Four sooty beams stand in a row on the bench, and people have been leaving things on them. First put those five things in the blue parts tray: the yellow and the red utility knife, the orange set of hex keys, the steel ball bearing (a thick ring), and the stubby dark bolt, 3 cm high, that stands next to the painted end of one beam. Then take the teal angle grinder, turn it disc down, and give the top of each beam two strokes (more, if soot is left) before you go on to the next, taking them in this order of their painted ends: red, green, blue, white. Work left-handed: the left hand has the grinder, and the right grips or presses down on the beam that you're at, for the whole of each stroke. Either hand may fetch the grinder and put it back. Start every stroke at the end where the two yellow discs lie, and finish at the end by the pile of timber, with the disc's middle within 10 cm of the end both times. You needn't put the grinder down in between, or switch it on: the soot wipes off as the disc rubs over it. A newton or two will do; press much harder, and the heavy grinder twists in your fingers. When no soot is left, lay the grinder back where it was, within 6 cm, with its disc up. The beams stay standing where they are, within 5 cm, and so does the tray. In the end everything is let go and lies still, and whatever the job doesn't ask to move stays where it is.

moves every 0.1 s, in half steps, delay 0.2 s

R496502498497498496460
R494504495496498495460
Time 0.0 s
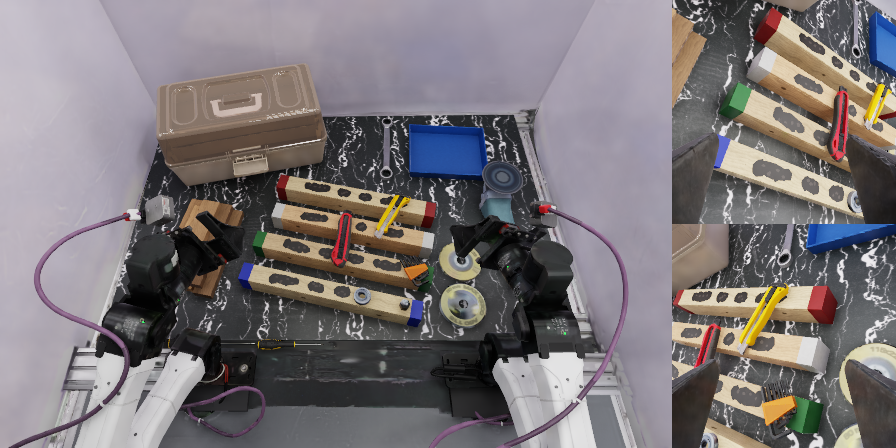C560 R567680350479525595587548507091 L444673344515536592585448506092

R484510487488494489471
R478512482484492483500
R473512474480492474500
R473510470477492467500
R477512467474494464500
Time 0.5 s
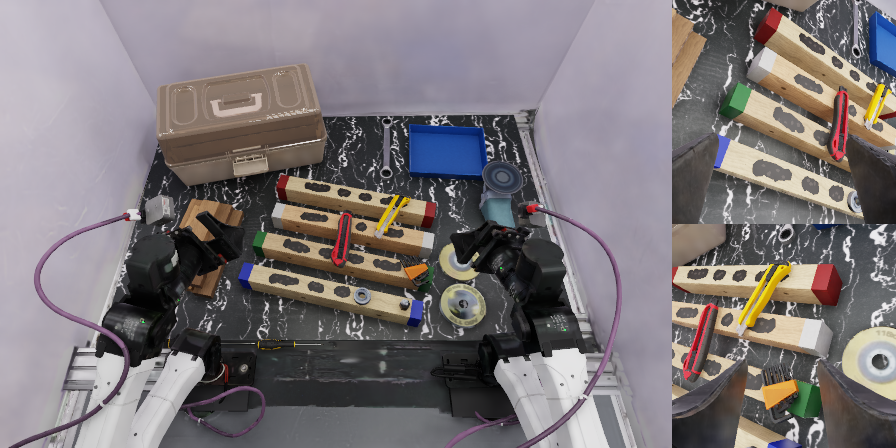C560 R563684348474533591589545509052 L444673344515536592585448506092

R485518469473498461500
R487522468473500461500
R488524467473500461500
R481524463477500466500
R474524459481500467500
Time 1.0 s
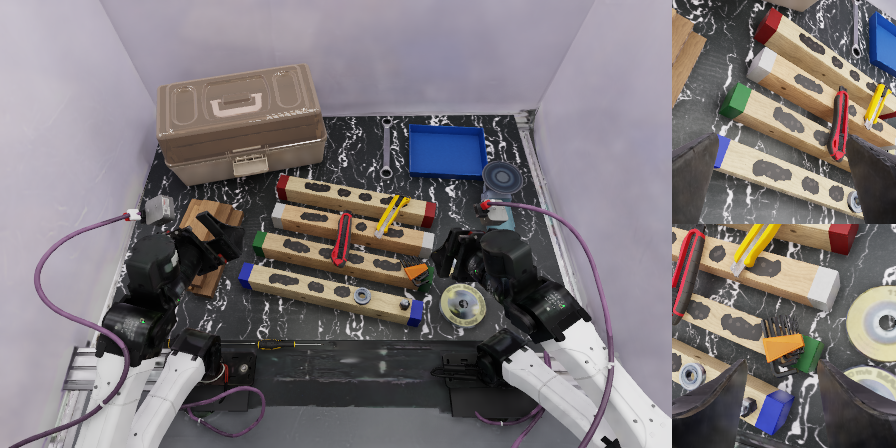C560 R554689342471553580595529515052 L444673344515536592585448506092

R465528455488498471500
R465522459496498478500
R472516467502500483500
R489498487506508492500
R490496493509508496500
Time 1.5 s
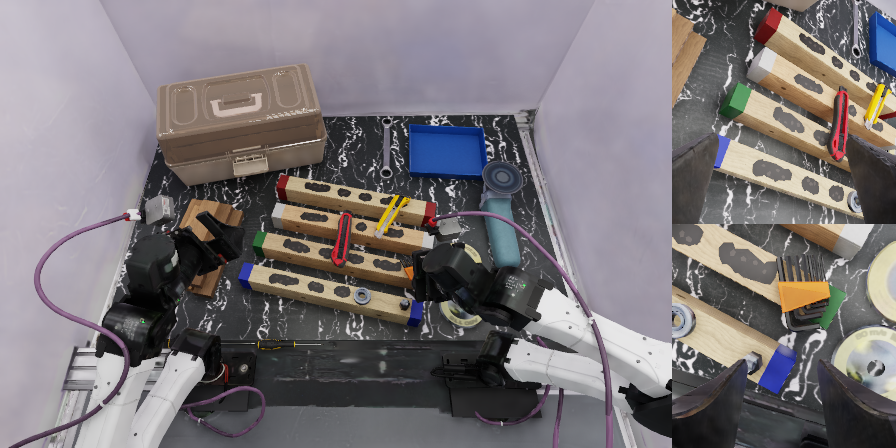C560 R544698331476571566596509525052 L444673344515536592585448506092

R491492495510508498500
R484494492508504497500
R486498493506504497500
R490496497506504497500
R494492499507504499500
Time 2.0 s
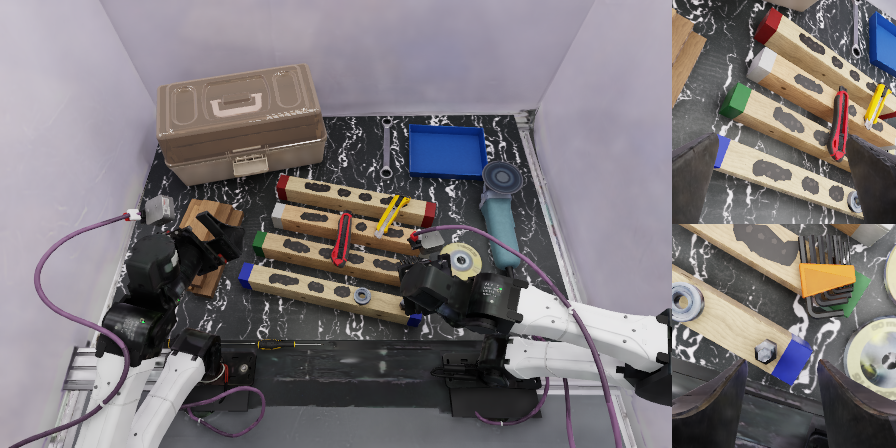C560 R539702326479573565596503529052 L444673344515536592585448506092

R496488500508504502500
R495488502508504502500
R493492501507504499500
R493492501508504497500
R496490503507504499500
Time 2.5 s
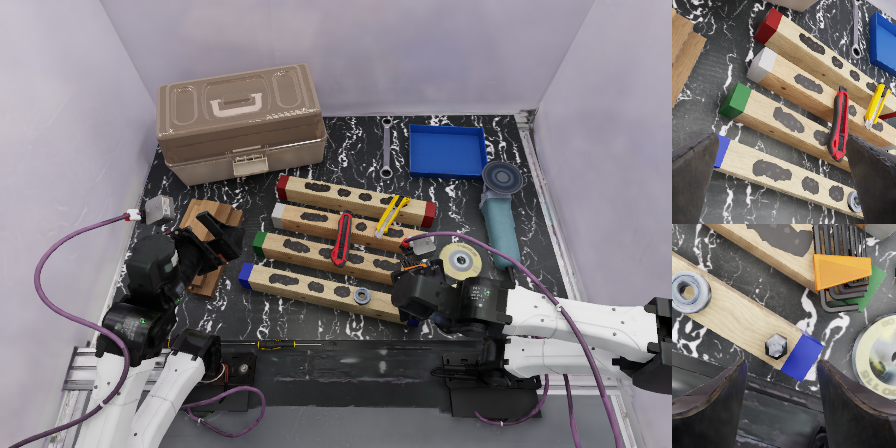C560 R537704324479574564595501531052 L444673344515536592585448506092

R499484506508504502500
R502480510509506505500
R503480511509506505500
R503480511509506505500
R503480511507506504500
R503482508507504504500
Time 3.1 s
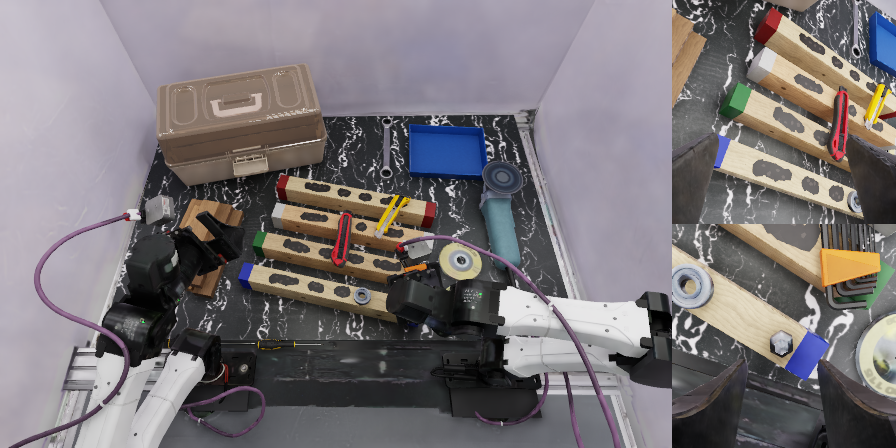C560 R536705323480575563595499532052 L444673344515536592585448506092

R501484507505504503500
R500488504
R500494500
R501500498
R501502498
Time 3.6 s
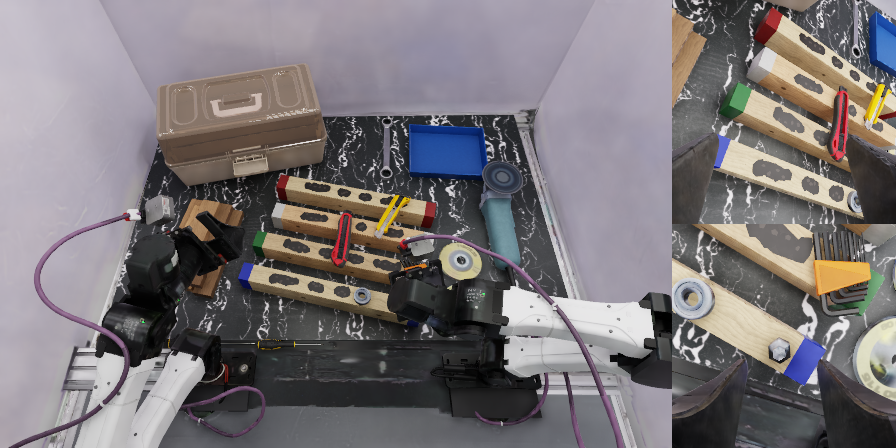C560 R536703325480572567596500529052 L444673344515536592585448506092

hold
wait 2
R490518502500498504500
R479534505501498507500
R479564505501498507500
R487594502
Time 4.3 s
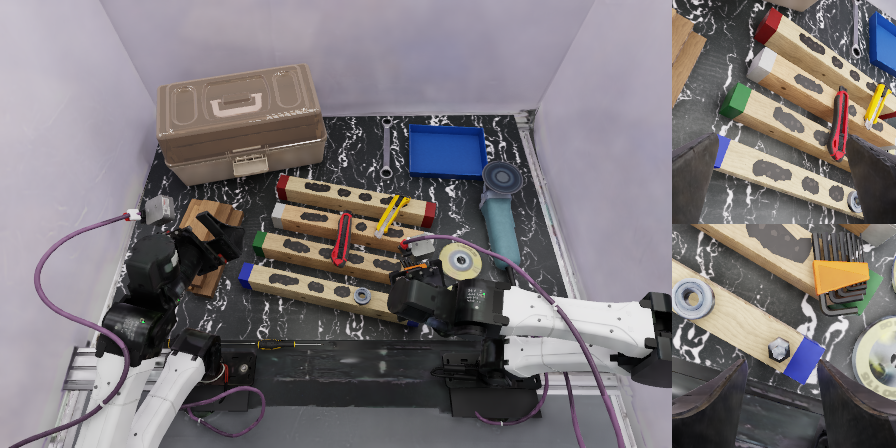C560 R536703325480572567596499529052 L444673344515536592585448506092

R495582502
R497562501498498499500
R497544501500498500500
R501536498
R511536497497498494500
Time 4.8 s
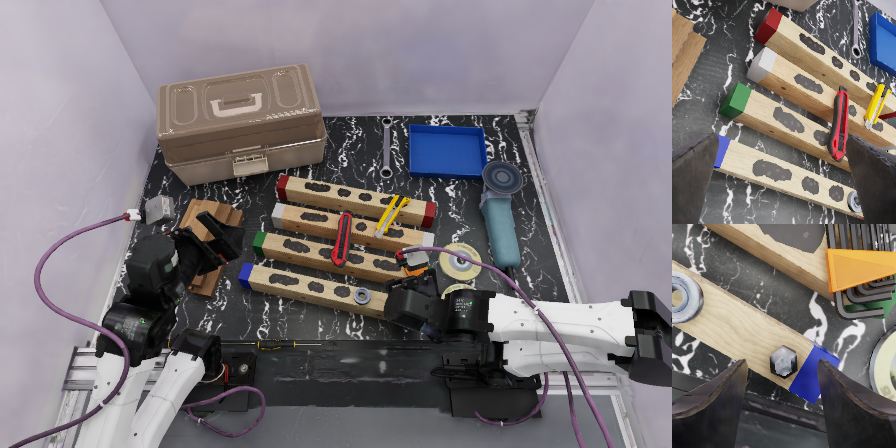C560 R535713325479571567596501529052 L444673344515536592585448506092

R510526498498498495500
R507522499
R506520497
R508520497
R508522497
R508522497
R507518499498498495460
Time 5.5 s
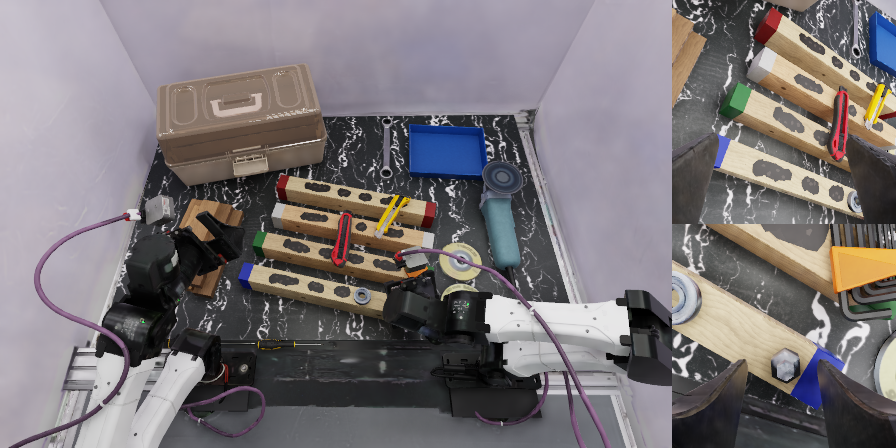C560 R535716325479571567596501529052 L444673344515536592585448506092

R503512499499498497460
R500506500498498499460
R498504499497500501481
R501502498497500501481
R501504498497500501481
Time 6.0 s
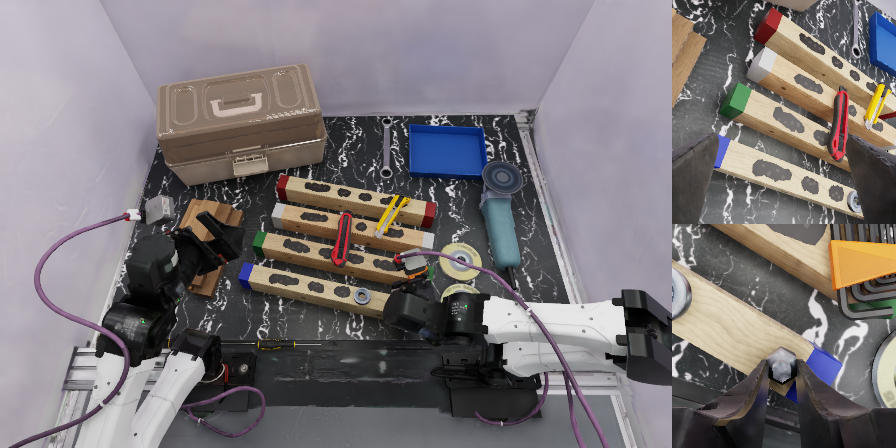C560 R536718325480572567595498530020 L444673344515536592585448506092

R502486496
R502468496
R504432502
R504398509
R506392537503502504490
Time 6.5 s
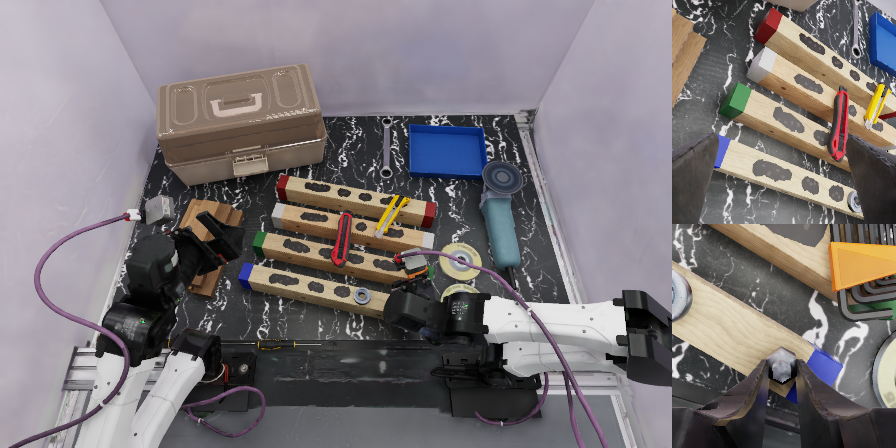C560 R535718325480571567595499530020 L444673344515536592585448506092

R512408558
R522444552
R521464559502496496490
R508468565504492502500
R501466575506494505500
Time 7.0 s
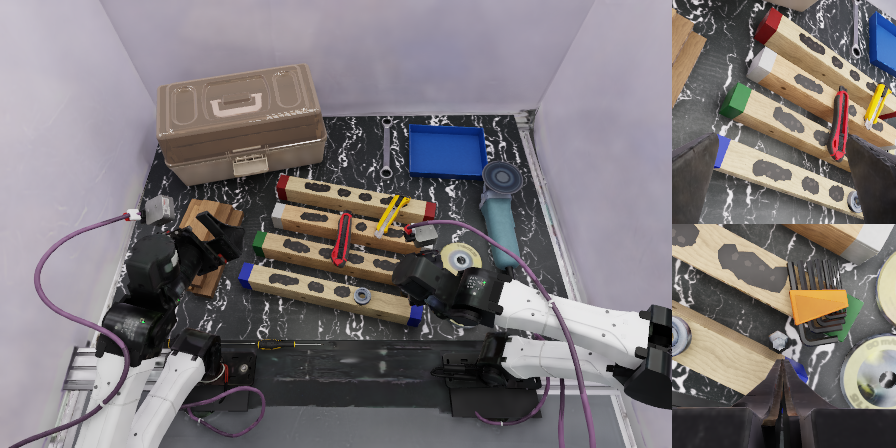C560 R539705333484572568597499524000 L444673344515536592585448506092

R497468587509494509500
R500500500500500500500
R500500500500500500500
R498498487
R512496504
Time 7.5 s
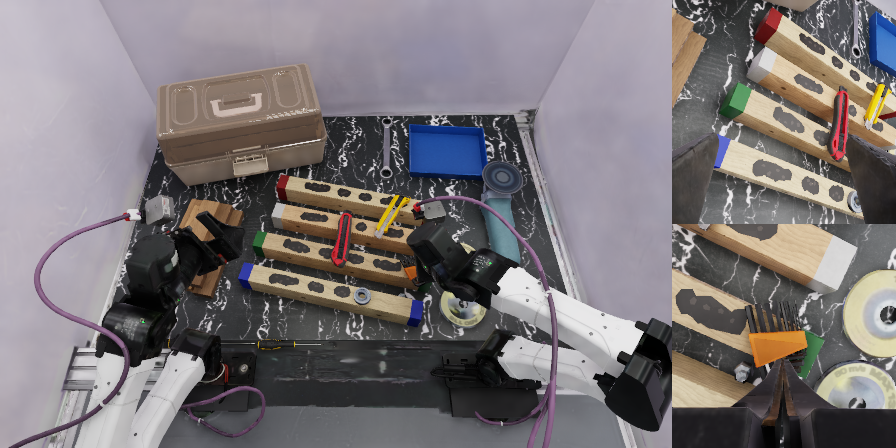C560 R544705343488573567598497522000 L444673344515536592585448506092

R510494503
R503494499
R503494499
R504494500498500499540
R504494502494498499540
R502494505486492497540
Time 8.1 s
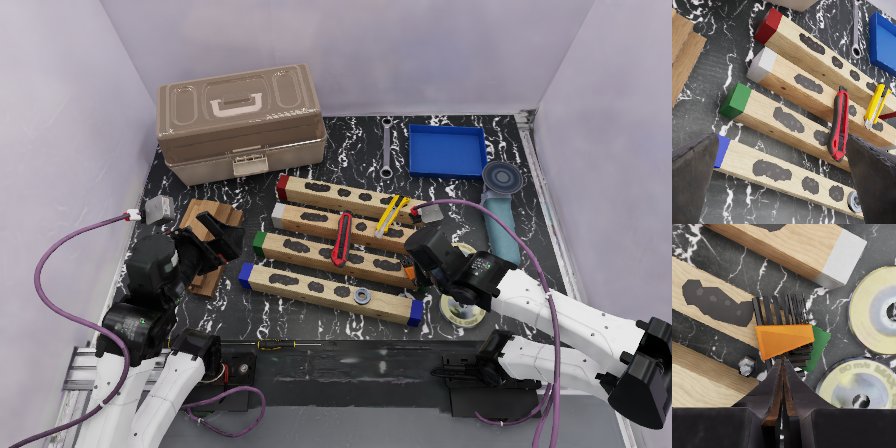C560 R544706343488573567597496522003 L444673344515536592585448506092

R497494510479486498540
R489490512471478496539
R482490513463470497525
R480490508461468497500
R480492503462466498500
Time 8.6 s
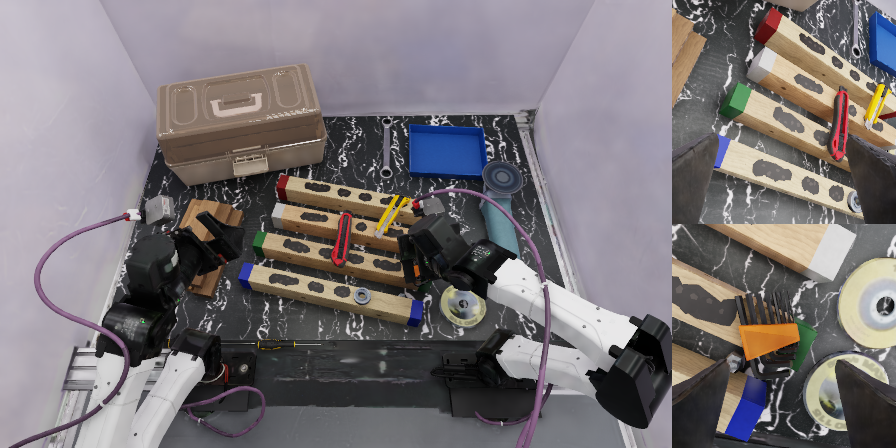C560 R547707344490579561597495522077 L444673344515536592585448506092

R481492497470470500500
R483492493477474501500
R485490494485482503500
R486490497491486504500
R487488500495490504500
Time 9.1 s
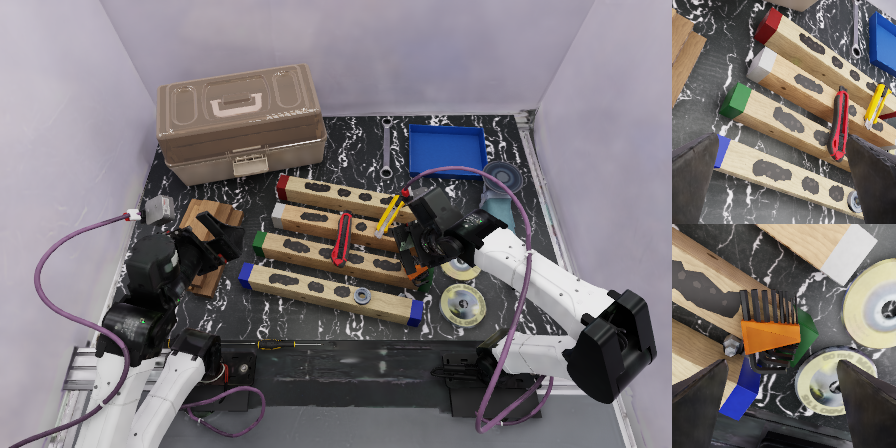C560 R546707346487590541594497535080 L444673344515536592585448506092

R486488501497492505500
R485488503498494504500
R486488504500496504500
R492494503
R496498498
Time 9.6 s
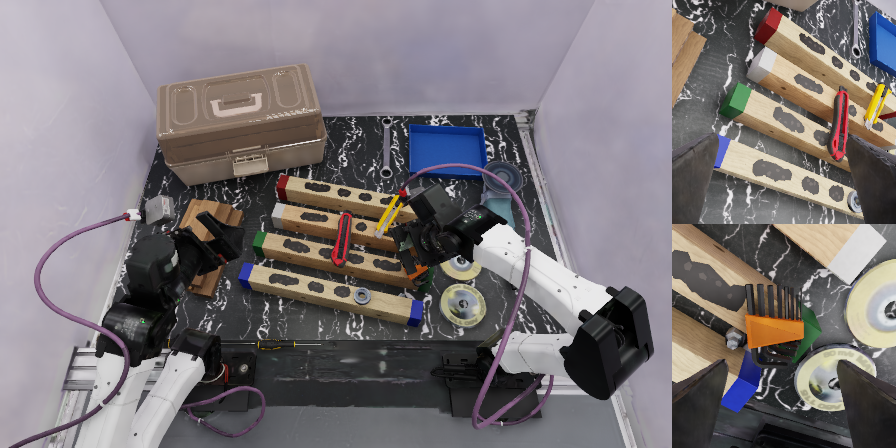C560 R546706346486591538592498538080 L444673344515536592585448506092

hold
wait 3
R493514510504500502500
R486530518506500505500
R484556517506500505500
R487584511
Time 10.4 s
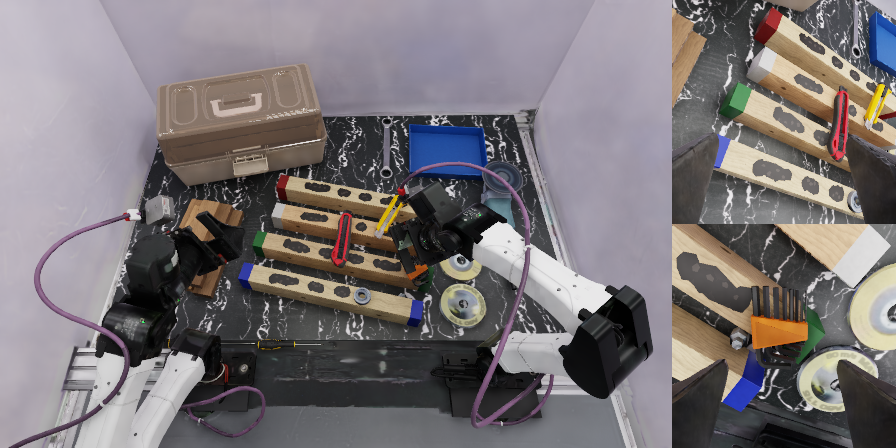C560 R544705346484591538592500539080 L444673344515536592585448506092

R496586500498498499500
R499568497498500499500
R497538501
R498524499502500501500
R499518497
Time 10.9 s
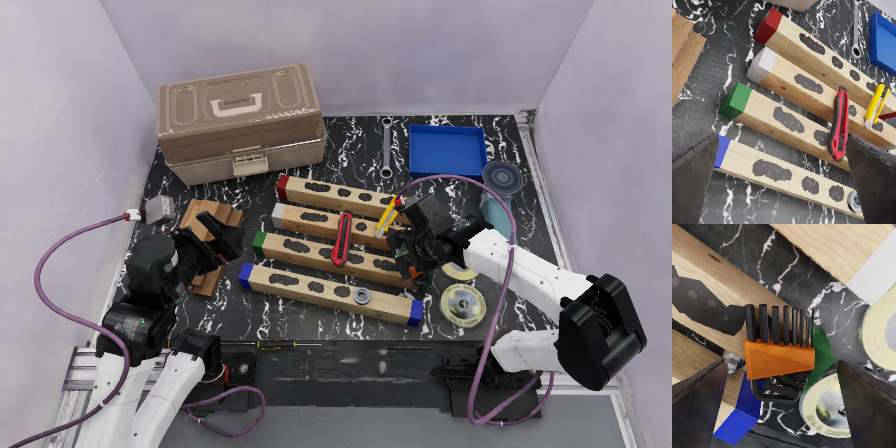C560 R544716347484591538592500539080 L444673344515536592585448506092

R500518496
R501518494
R501518494
R501518494
R501516494
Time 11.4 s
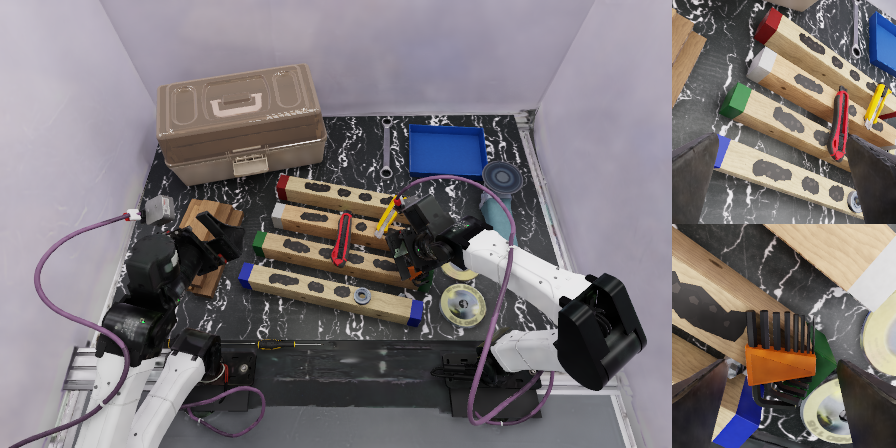C560 R544717347484591538592500539080 L444673344515536592585448506092

R499510497498500499460
R498504499500500500460
R497502501500500500460
R500500500500500500460
R498500499500500500460
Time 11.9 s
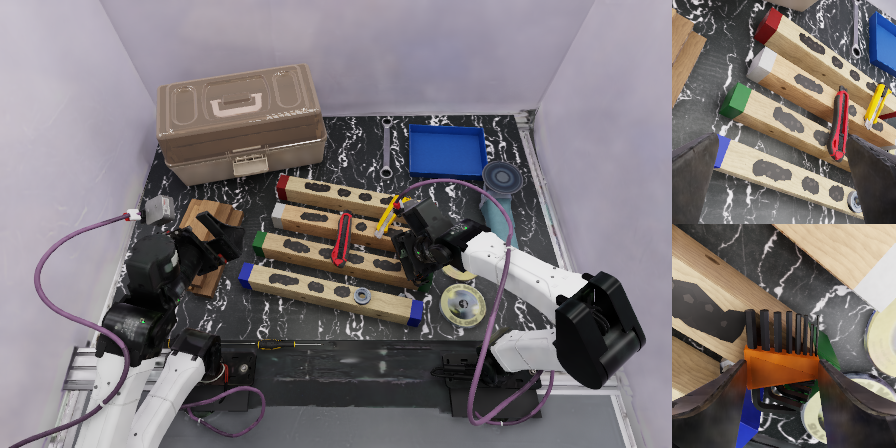C560 R544719346484591538592500540050 L444673344515536592585448506092

R500500500500500500460
R498484499
R500466500
R502430505500498500490
R505392512503496499490
R514388539508490497490
R527402560514484496490
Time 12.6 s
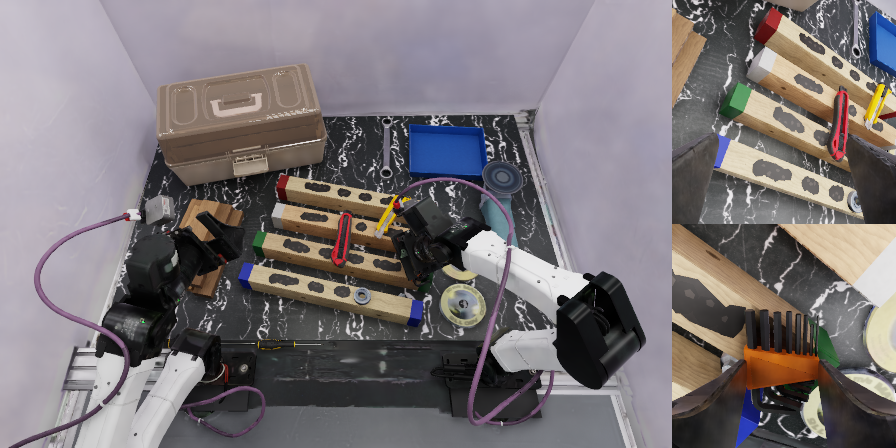C560 R544716346484592537592499540050 L444673344515536592585448506092

R537438554511484492490
R543464561509478487490
R540476571512472486490
R537476585515470488490
R539472597521468491490
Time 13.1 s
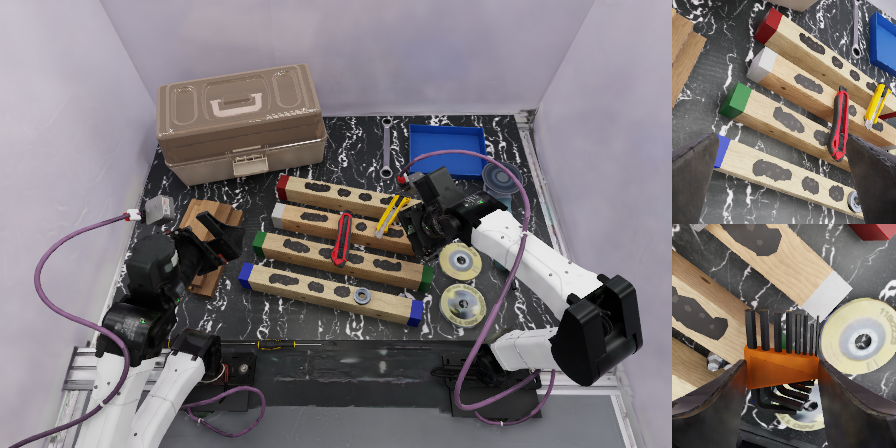C560 R547705356484590541588495546050 L444673344515536592585448506092

R532464607527466492490
R527462611531466493490
R527460616531464493490
R529460617531464493490
R530458620531466493490
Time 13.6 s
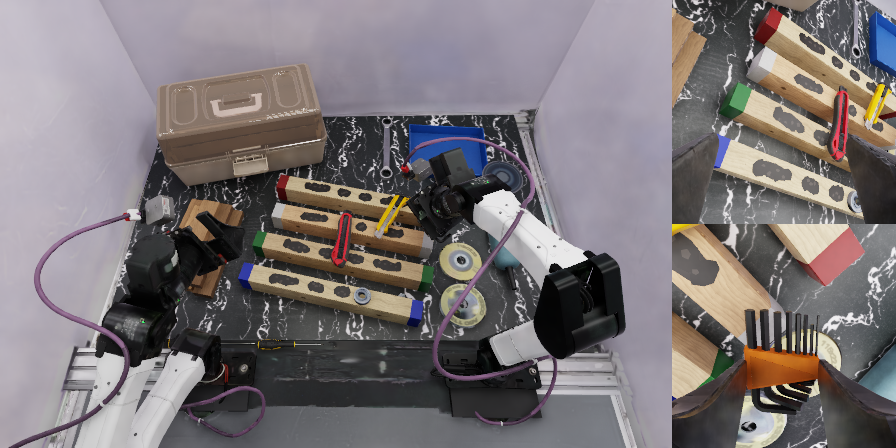C560 R556706369485589542580486559050 L444673344515536592585448506092

R531458618531466492490
R529458617533464493490
R529456617533464493490
R532456619533466493490
R534452620534466491490
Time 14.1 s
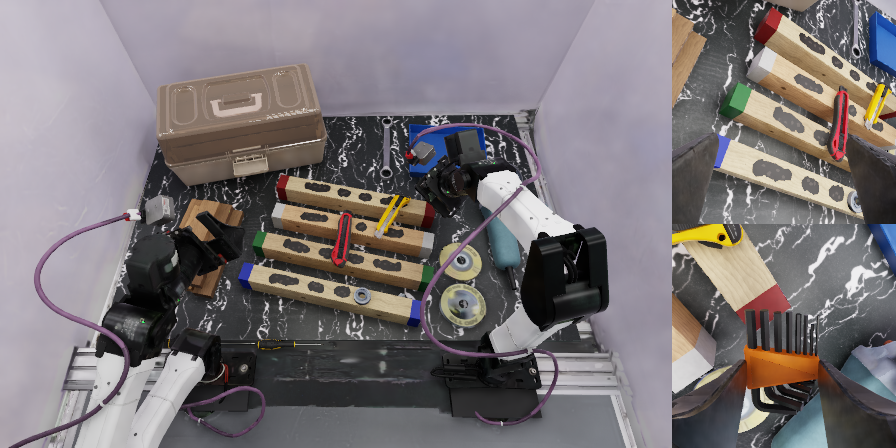C560 R562707386481586548567476570050 L444673344515536592585448506092

R532452619534466491490
R533452617532466490490
R533450617532466490490
R534450615532466490490
R537450614534466491490
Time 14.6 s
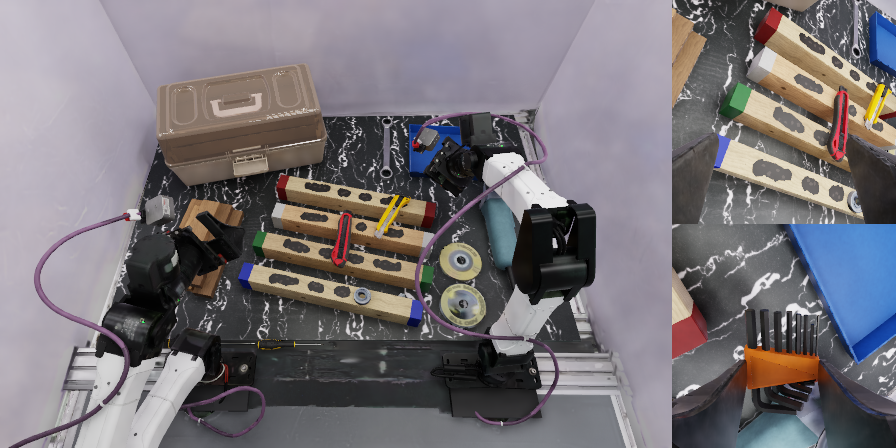C560 R569707404477582553553465577050 L444673344515536592585448506092

R537450614534466491490
R537450614532466490490
R537448614532466490490
R536446612532464490490
R536448603532464490490
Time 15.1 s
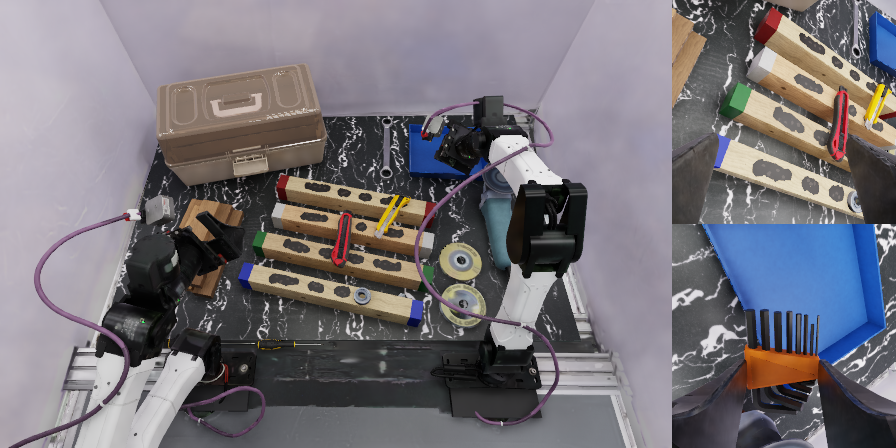C560 R575707422473578557537454580050 L444673344515536592585448506092

R538452599529466488490
R538458595526466489490
R536460591523466490490
R534484581516468490490
R532504569511470492490
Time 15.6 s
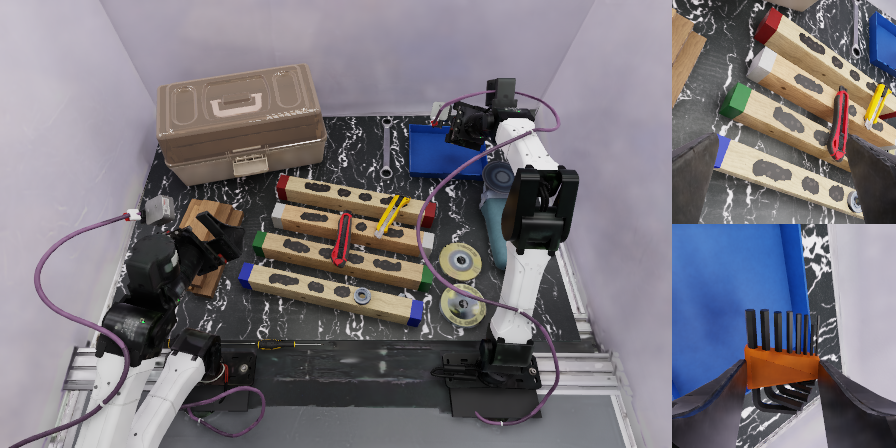C560 R582705441468571562520441578050 L444673344515536592585448506092

R522504541505478496490
R513526518496484500490
R507534499490488502490
R505534503491492504490
R508518502495494504490
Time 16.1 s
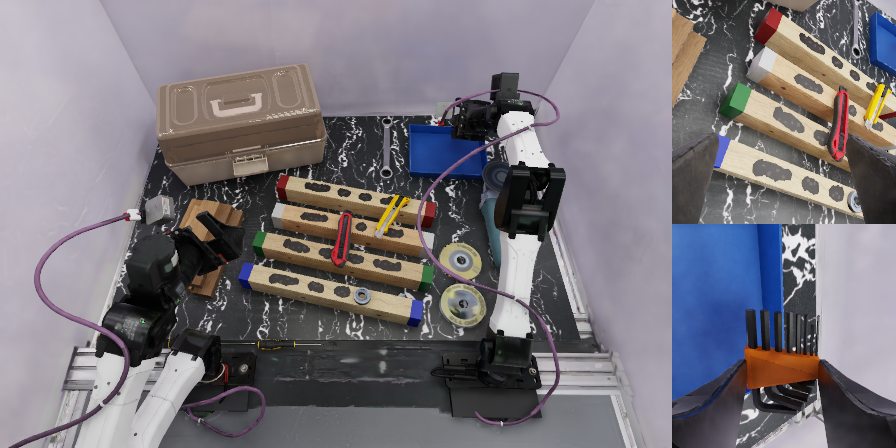C560 R586713452464572559508439579050 L444673344515536592585448506092

R508514502495496504490
R508504502
R508496506503496504490
R508496506
R508498506503496504490
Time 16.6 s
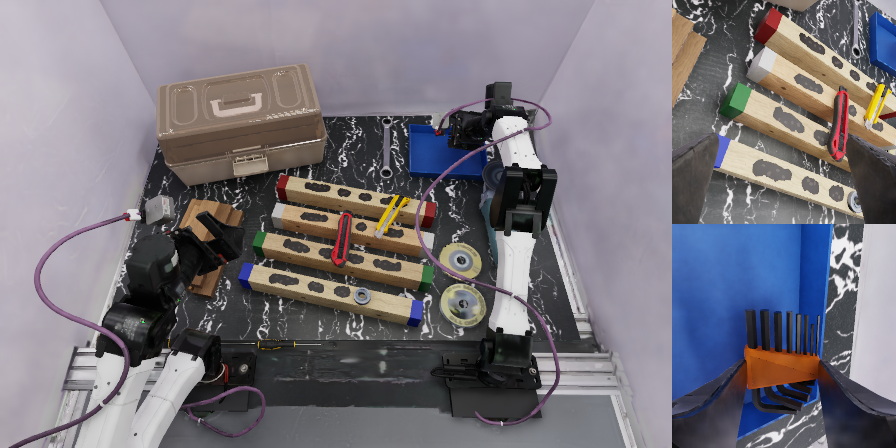C560 R586724451463577552507446584050 L444673344515536592585448506092

R507496508
R509494509505498503490
R509488509505498503490
R508482511507498504490
R508486511507498504490
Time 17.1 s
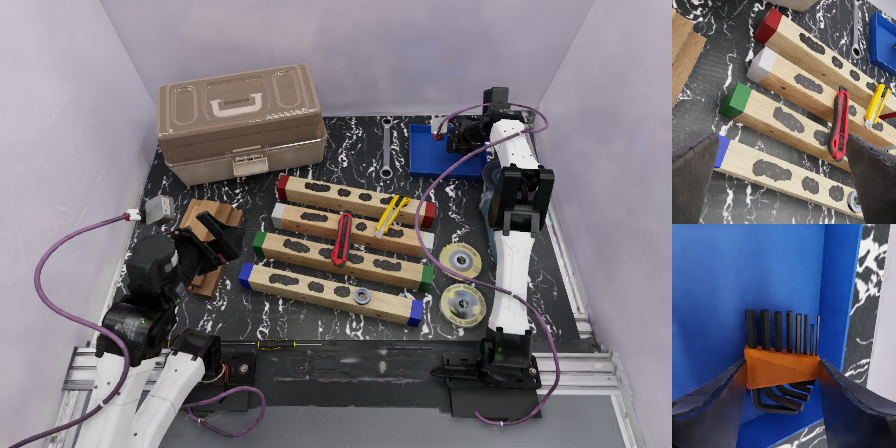C560 R586729450462578550506449586050 L444673344515536592585448506092

R508486511507498504490
R509486509507498504490
R509484509507498504490
R509484509507498504490
R508484506505498503490
R508484506505498503490
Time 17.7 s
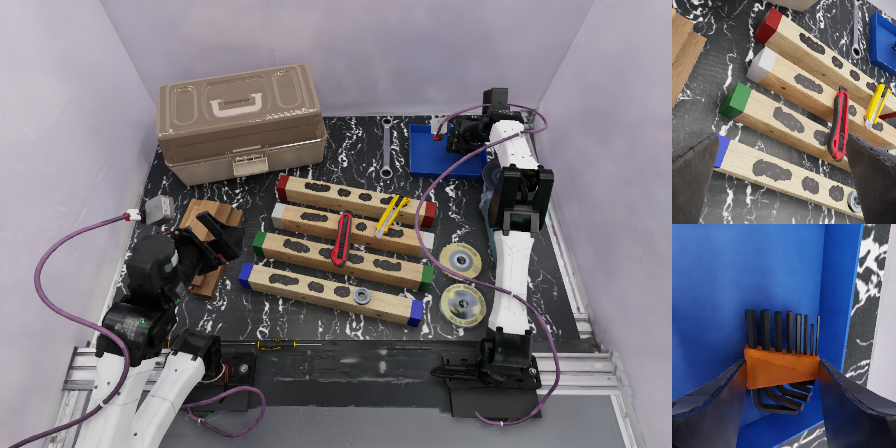C560 R586729451462578550506448585050 L444673344515536592585448506092

R509486505505498503490
R507486504
R504488505
R501490503
R495492502
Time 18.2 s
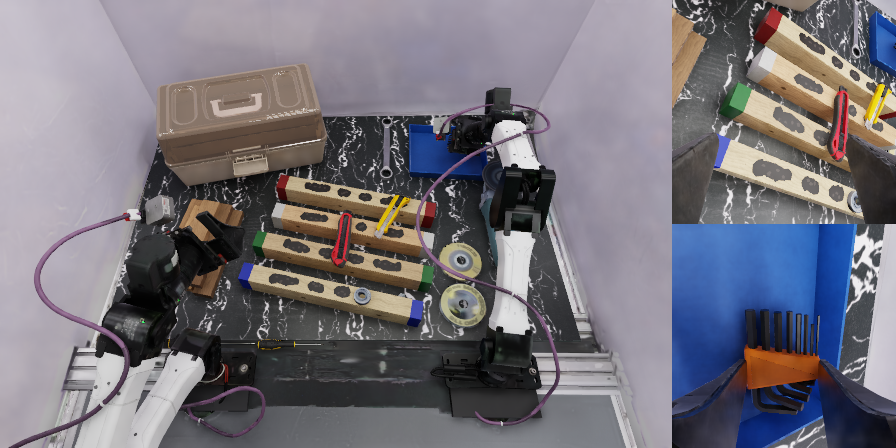C560 R587729451462577551507447584050 L444673344515536592585448506092

R496492500
R496492500
R497492501
R497492501
R500492500
R500492500
R500494500
R500494500
R502494501
R502494501
R500494500
R500494500500500500514
R500494500500500500511
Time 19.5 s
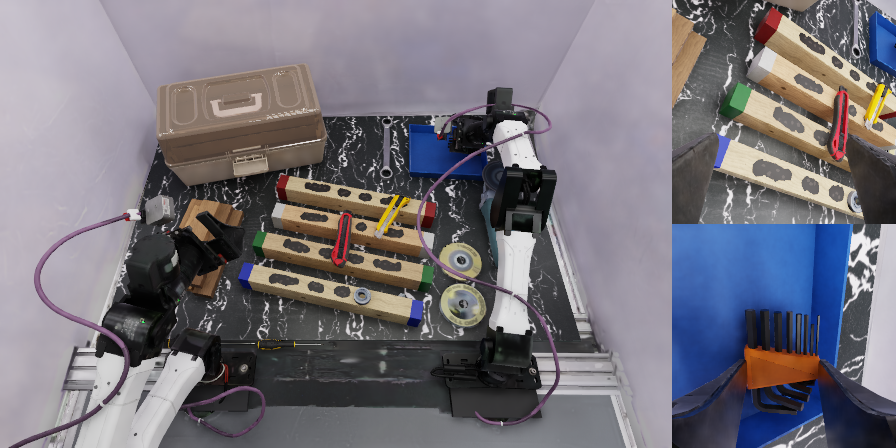C560 R588729452461576552507446584050 L444673344515536592585448506092

R502494501500500500510
R500494500
R500494500
R500494500
R500480500
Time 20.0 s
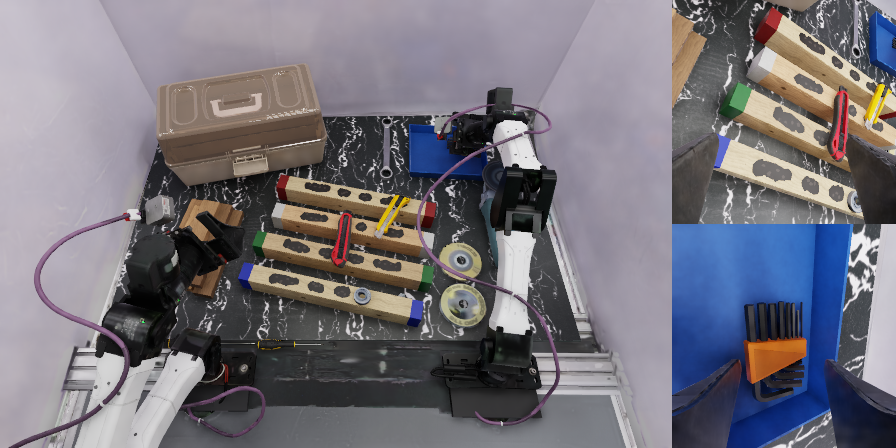C560 R588729452461576552507446584061 L444673344515536592585448506092

R500468500503500499500
R500438500507500499500
R499420493511500501500
R493398478513506500500
R486390466514512503500
R475418444508522506471
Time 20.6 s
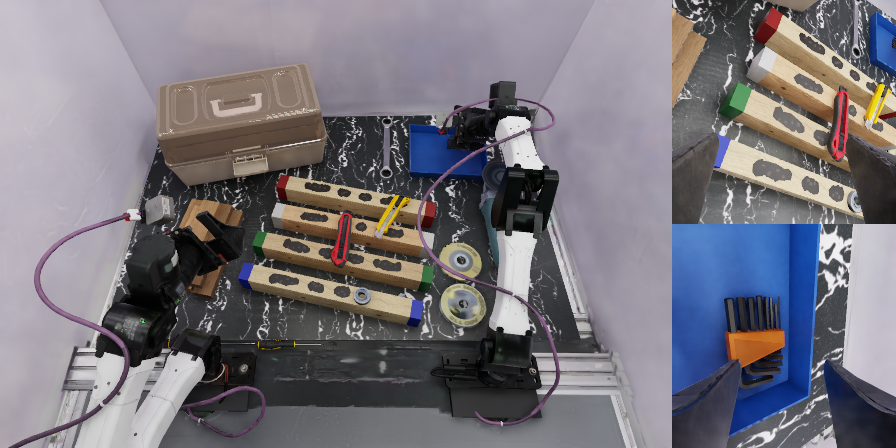C560 R588721452461574555506443582061 L444673344515536592585448506092

R472450438503534508471
R472490449496532507480
R471514448491536509500
R475526444488542510500
R484532435485542508500
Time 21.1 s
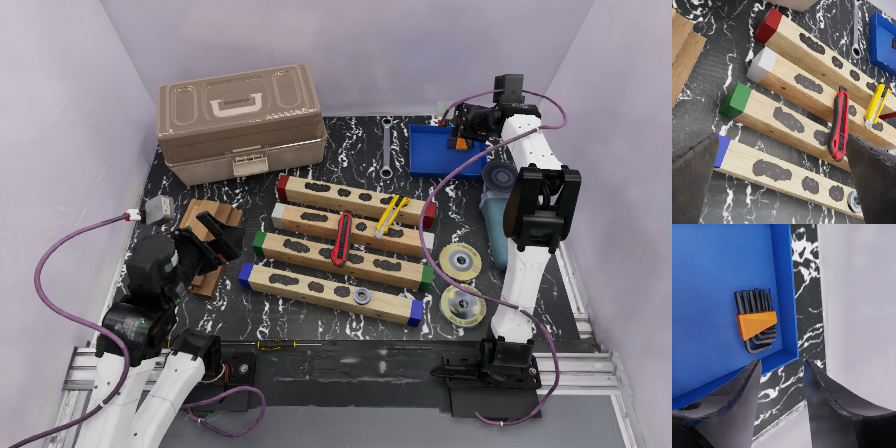C560 R582704441464570562516439578032 L444673344515536592585448506092

R480520431486546509500
R477506432488548510500
R481510433489546508500
R479516428486546509500
R478522425484548510500
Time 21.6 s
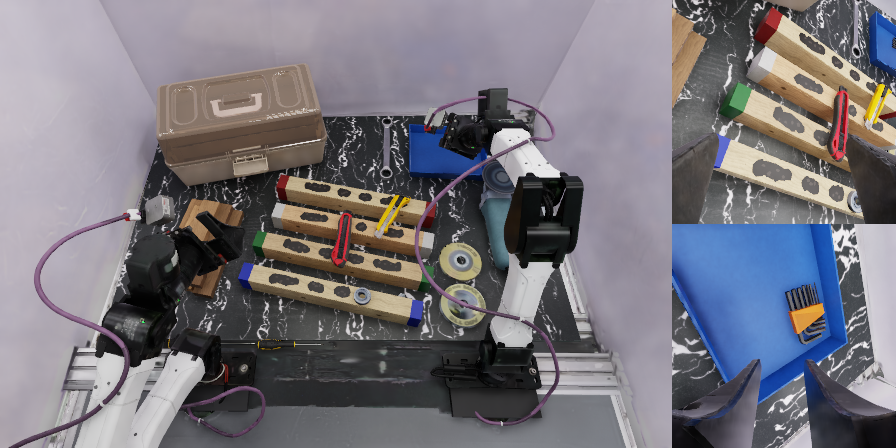C560 R576705428472574561534448578032 L444673344515536592585448506092

R484528428484546510500
R480528422484548510500
R480528417482550509500
R483528421483548507500
R482528418482548509500
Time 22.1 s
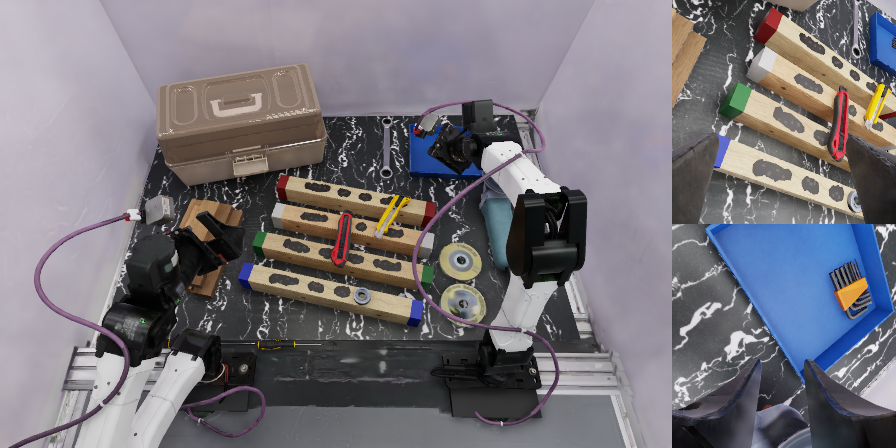C560 R570705415480577561553456573032 L444673344515536592585448506092

R484532410477550508500
R488538410477548506500
R484538406477550506500
R484538401477550506500
R489540406477548506500
